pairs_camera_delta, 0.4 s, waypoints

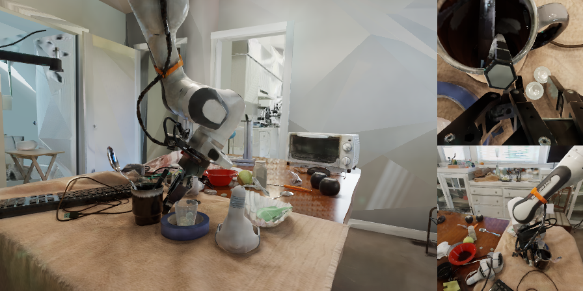R -139 162 636, -54 84 -4, -18 -7 98, 29. Camera 244, 3 -100 -9

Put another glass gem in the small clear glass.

position x=+0 y=+4 z=+0 rotation rx=+1.1 ry=-0.2 rz=-0.5 grip=-4
